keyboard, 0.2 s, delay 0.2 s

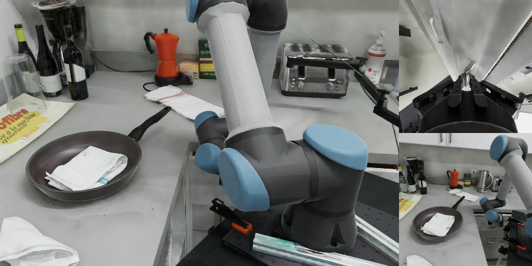R 228 682 932, 72 54 43, 8 -68 72, 13. Camera 613, 0 49 87, 100 0 0

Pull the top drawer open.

> s2 k1 x13
